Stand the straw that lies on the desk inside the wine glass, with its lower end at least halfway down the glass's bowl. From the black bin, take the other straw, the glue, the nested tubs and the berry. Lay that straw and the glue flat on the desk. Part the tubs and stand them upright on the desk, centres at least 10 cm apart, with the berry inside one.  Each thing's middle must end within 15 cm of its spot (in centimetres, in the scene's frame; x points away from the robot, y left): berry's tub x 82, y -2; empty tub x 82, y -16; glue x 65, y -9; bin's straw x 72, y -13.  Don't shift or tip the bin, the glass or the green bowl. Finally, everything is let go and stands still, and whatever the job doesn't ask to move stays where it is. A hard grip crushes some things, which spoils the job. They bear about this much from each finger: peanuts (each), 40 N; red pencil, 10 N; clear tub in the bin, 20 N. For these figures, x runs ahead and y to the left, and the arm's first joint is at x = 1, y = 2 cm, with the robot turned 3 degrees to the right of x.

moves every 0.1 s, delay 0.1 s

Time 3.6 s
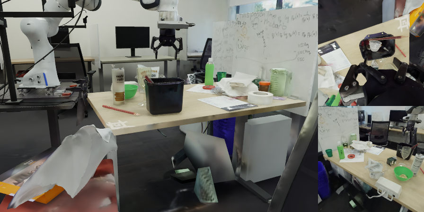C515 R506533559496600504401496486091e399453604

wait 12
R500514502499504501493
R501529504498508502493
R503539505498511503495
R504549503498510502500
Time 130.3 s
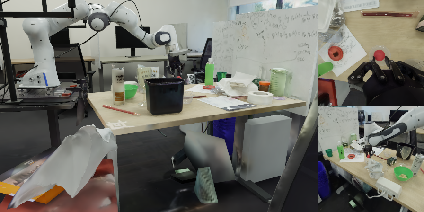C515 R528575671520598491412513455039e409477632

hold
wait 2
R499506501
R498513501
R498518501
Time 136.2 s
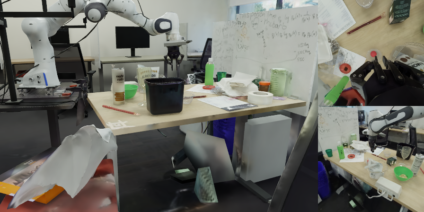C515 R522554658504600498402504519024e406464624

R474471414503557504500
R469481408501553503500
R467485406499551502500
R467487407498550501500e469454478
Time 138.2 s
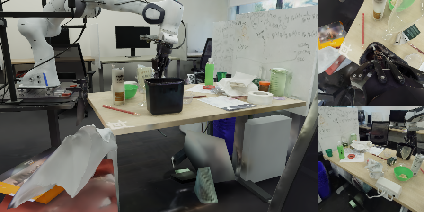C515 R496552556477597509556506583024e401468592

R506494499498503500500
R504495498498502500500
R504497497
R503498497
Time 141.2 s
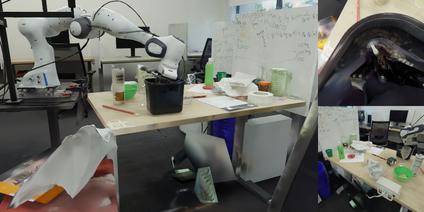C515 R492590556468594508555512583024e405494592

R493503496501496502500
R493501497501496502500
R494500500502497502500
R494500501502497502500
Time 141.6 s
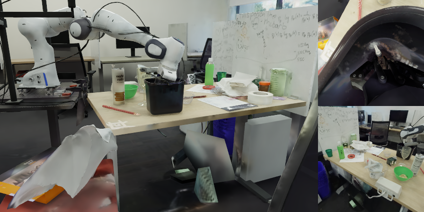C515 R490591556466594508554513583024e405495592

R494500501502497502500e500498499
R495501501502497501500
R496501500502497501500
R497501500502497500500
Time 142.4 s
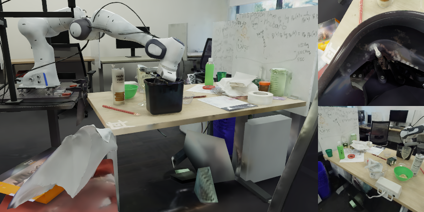C515 R489591556464593508553513584024e405495592

R498501499
R498501499
hold
hold
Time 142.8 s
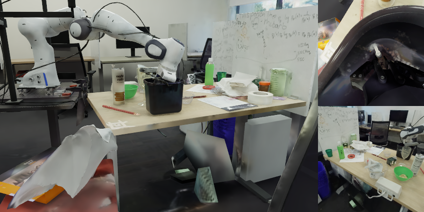C515 R488591557464593508551512585024e405495592

R500498498
R500497499
R500496499
R500497499e500499499
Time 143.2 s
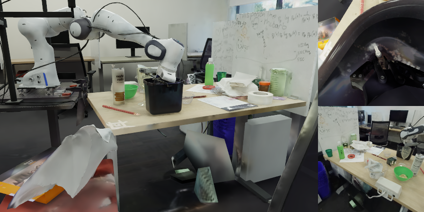C515 R488591556464593508551512585024e405494592

R500498500
hold
hold
hold
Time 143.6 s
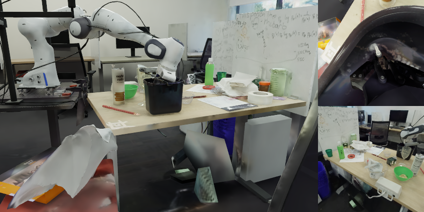C515 R488591556464593508551512585024e405493592

hold
hold
hold
R501500500500501500476
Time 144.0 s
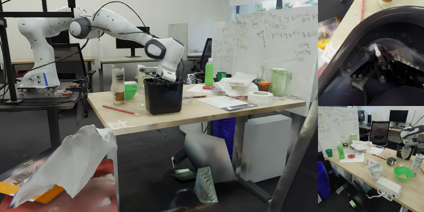C515 R488591556464593508551512585024e405493592

R501500500500501500476
R501500500500501500479
R501500500500500500484
R501500500500500500484
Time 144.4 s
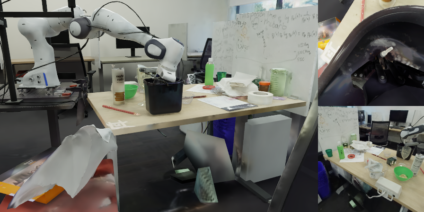C515 R488591556464593508551512585017e405493592

R501500500500500500484
hold
hold
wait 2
R499502500
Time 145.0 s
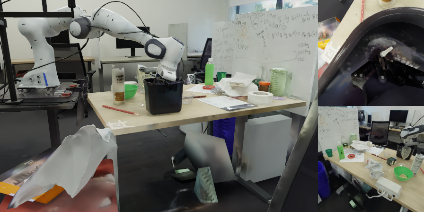C515 R488590556464593508551512585017e405493592

R499502500
hold
hold
hold
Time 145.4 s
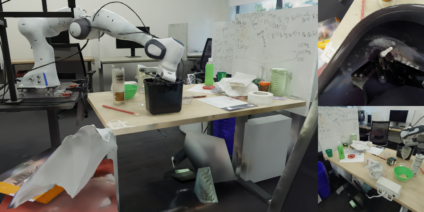C515 R488591556464593508551512585017e405494592

hold
R500497500500500499490
R500494501499501498490
R503488500499501497490
R505482500498501496490
R506476500498501495490
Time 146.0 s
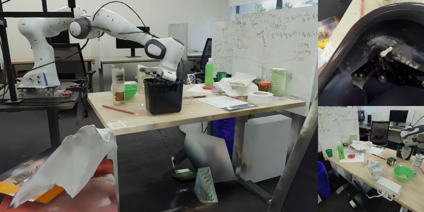C515 R490590556466594507552512585017e405492592

R505474500498501495490
R505467502498501495490
R505462502498500495490
R507454503499499495490
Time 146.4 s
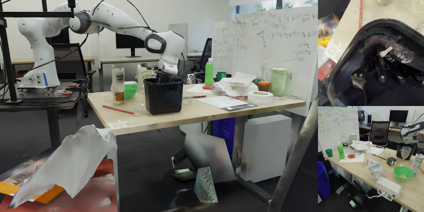C515 R494582555472596505553511584017e405485592

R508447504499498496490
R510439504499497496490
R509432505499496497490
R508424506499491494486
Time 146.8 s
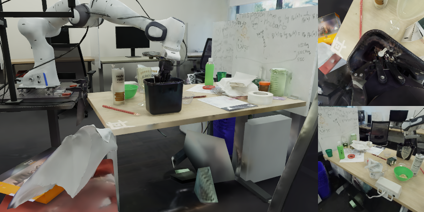C515 R499566555477597504553509584006e404476593

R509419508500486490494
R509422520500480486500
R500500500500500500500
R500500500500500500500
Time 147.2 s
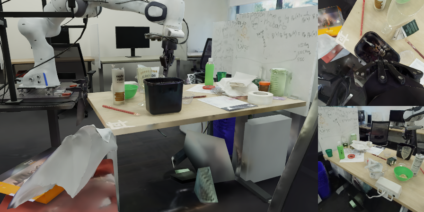C515 R506544558488599502544504590000e402467594

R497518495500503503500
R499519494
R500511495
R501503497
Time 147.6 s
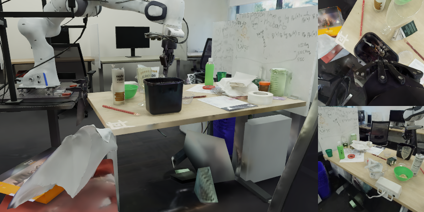C515 R505549558486599503546504589000e402466594

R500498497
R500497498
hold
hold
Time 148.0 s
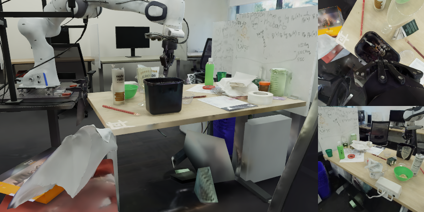C515 R505548556486599502546505588000e402468594

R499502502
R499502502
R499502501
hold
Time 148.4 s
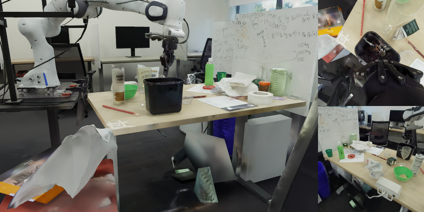C515 R505548557486599501546506589000e402468595

hold
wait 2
R495513496499504502540
R491527490496508504540
R489532487496509506540
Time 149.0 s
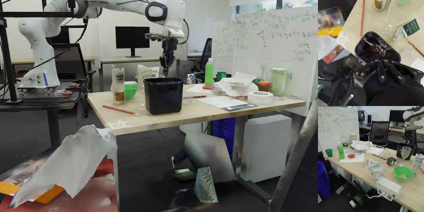C515 R504551556484599501549507587013e403469594

R489540488496509506539
R490543490496508505529
R492537492496506504520
R495538495497503503511
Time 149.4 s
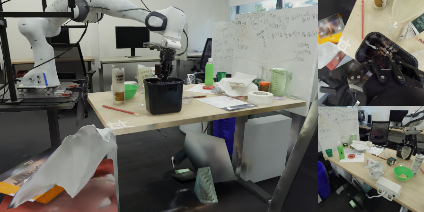C515 R499564553477597501556512582050e404474594

R497537497498501502500
R499532497
R500530497
R500526497499499500500
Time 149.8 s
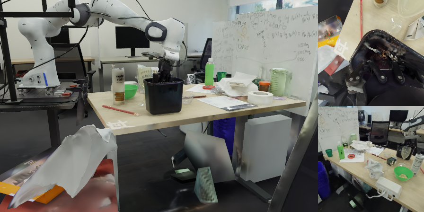C515 R497574554475597501557514581051e405479593

R499522498
R500515498
R501513497500499499500
R501511497
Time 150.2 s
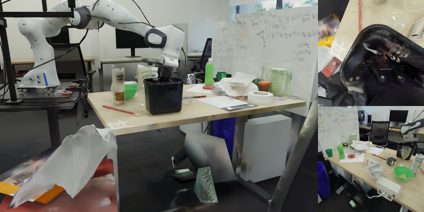C515 R496580554474596502557514581051e405482593

R501511497
R501511498501499499500
R500511498
R500511498
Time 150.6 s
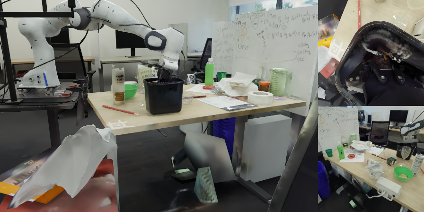C515 R495583554473596502557514581051e405483593

R501508498
R500505499
R500503499
hold
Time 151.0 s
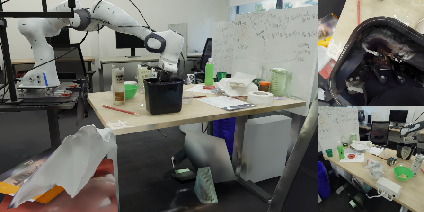C515 R494585554473596502557514581051e405484593

hold
hold
R500497500
R499497501
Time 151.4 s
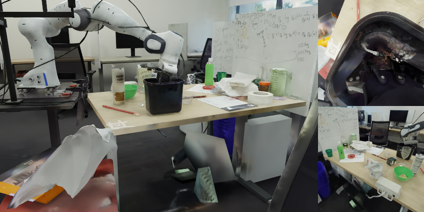C515 R495586554474597502557513581051e405483593

R499496501
R499497501
R499498500
hold
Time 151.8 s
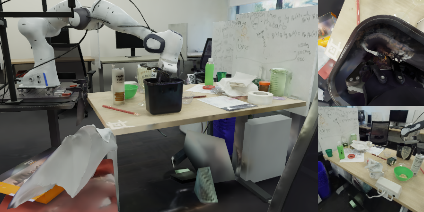C515 R495584554475597503556512582051e405482592

hold
hold
hold
hold
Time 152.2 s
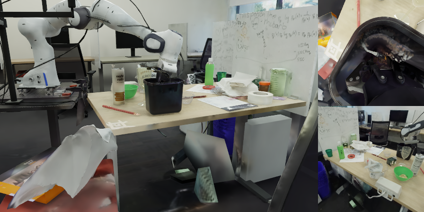C515 R494584554474597503556512582051e405482592

hold
R500503501501499501500
R500506502503499501500
R498508503504498501500
R497511503505498501500
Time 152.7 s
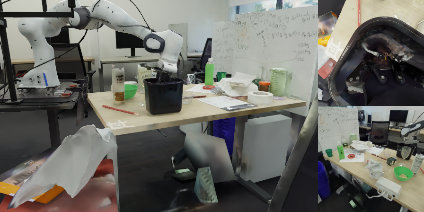C515 R494585554474597503555512583051e405482592

R496512504505498501500
R496512504505498502500
R497510504504499501500
R498510505504499501500
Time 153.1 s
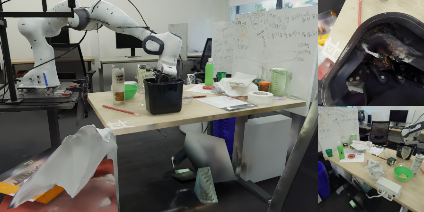C515 R493587555473596506552509585051e404483591

R498510506505499501500
R499509505505500501500
R498507505504501501500
R499505504503501501500
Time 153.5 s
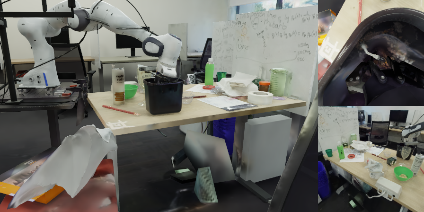C515 R492589555473596508551508586051e404484591

R500503504
R501503504
R501503504
R500503504
R500503504
R502503503
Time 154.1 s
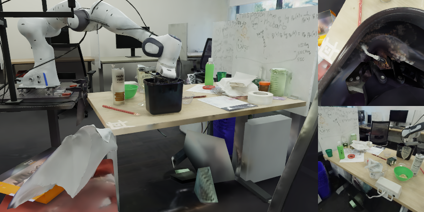C515 R491589556472596509551507586051e404484590

R503502501
R503501500
R502501499
hold
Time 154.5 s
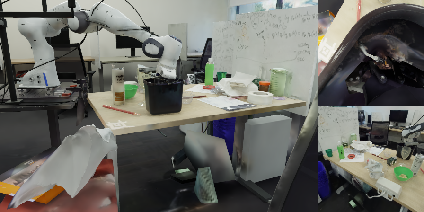C515 R492590556472596510552506585051e404486590

hold
hold
hold
hold
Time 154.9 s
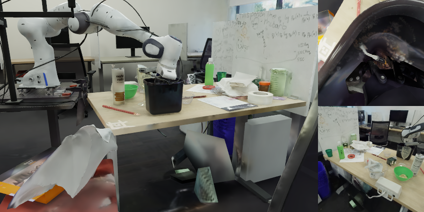C515 R492590556473596510552506585051e404487590

R499499500500500500460
R499499500500500500460
R499499500500500500460
R499499500499500500462
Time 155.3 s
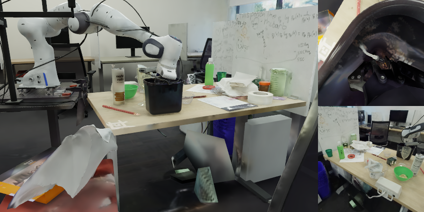C515 R492589557473596511552505585034e404487591

R498502499499500500467
R497505498499500501470
R495507497499500501475
R495508496499500501486
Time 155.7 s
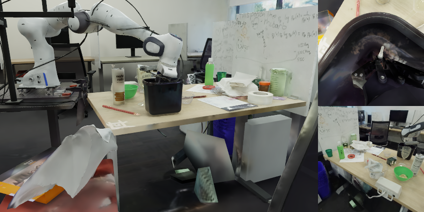C515 R493588557473596511552505585014e404486591

R495507496499500501486
R495507496499500501486
R495507496
R495507497
R495507497
R495507497
R495507497
R495507497
R495507497
R495507497
R495507497
R495507497
R495507497
R495507497
R495503496
R494500496498501501490
R496493494498502500490
R497486493497503500490
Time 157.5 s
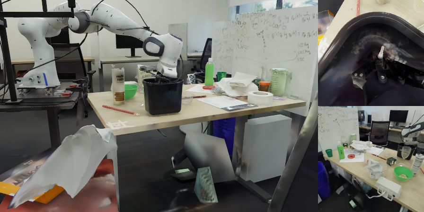C515 R493588557473596511552505585014e404486591

R499477492497504500490
R502468494497505499490
R504455496497505499490
R503446497497505499490
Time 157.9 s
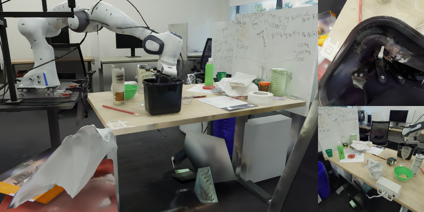C515 R494584554474596509553507584014e404484591

R502435497497505499490
R502428497497505499490
R502421499497501497490
R502416501498498495490
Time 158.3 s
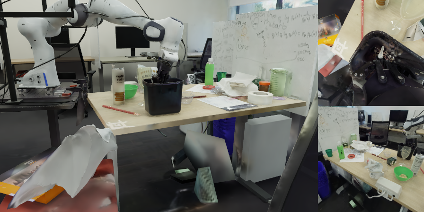C515 R497566552477597507555507583014e403475591

R502413506499493493490
R501412511499489492490
R504429534500483489490
R508448555500479486490
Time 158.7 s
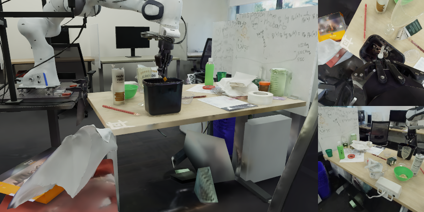C515 R501542552486599503549504587014e399461594

R511475575499477484490
R508494587498477484490
R504505592497477485490
R501508593497477485490
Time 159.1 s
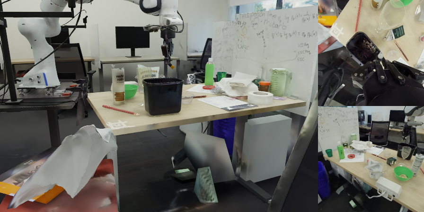C515 R510538574503600503529496596014e394447600

R500507590497477484490
R501505588496477484490
R502507586496477483490e482472525
R504510585496476482490
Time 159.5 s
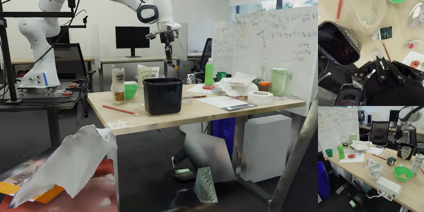C515 R515543601518598505506494600014e391440607

R504521578496478483490
R504531571497480485490
R503543557498484488490
R506552548498487490490
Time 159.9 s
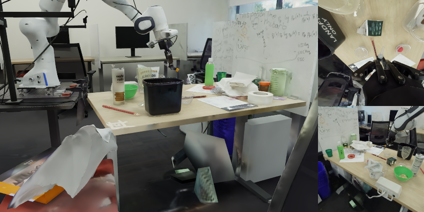C515 R517553622531595507487497599014e392441612

R507560539499489491490
R509563534499490492490
R509557529499491492490
R511550526499492493490
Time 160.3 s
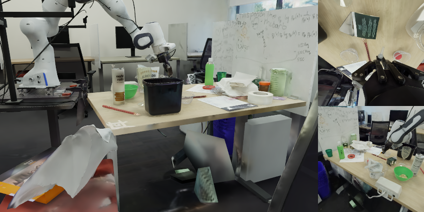C515 R517574632535593510478498598014e399450614

R513534522499494493490
R514522519500495494490
R512508514500496495490
R509498511500496495490
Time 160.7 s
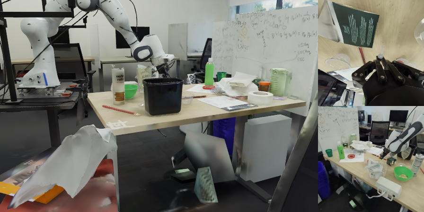C515 R517586635537592511474499597014e403458615

R508492509500497496490
R507490509500497496490
R506490509500498496490
R505491509500498496490
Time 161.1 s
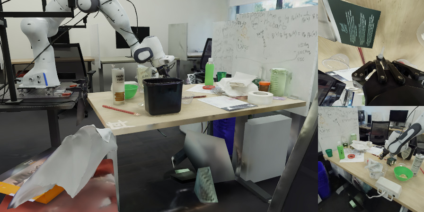C515 R518586635538592511474500596014e404459616

R505491509500498497490
R503493509
R501495507
R500496505
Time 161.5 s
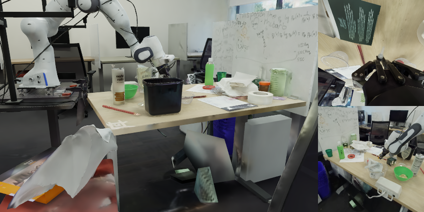C515 R519585637540591511472501596014e404459616

R499497503
R499497501
R499498500
R499498499
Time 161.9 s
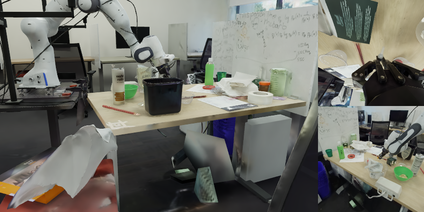C515 R519584638541591512471501596014e404459616

R499498499
R498499499
R498499499
R498500499
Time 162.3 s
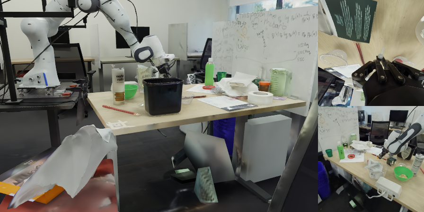C515 R520584638541590511472501596014e404459616

R497501499
R497501499
R497501500
R497501500
R498501501
R498500500
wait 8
R501508501
R502514501
R503518502
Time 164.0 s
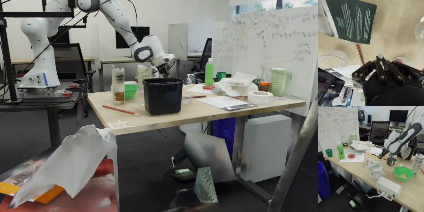C515 R519584637540591511472500596014e404459616

R505517502
R507519502
R509518502
R511517502
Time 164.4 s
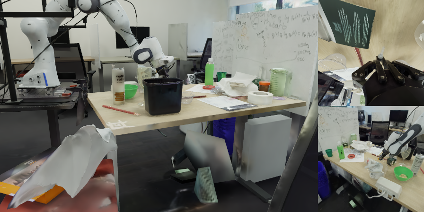C515 R517588638538592512472500596014e404460616

R513517502500499497490
R514517502500499496490
R515517502500500496490
R515515502500500496490
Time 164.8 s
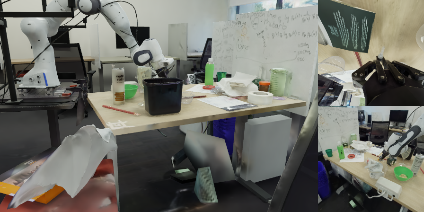C515 R516590638538592512472499596014e405462616

R515512501500500496490
R515509501500500496490
R515507501500500496490
R515507502500499496490
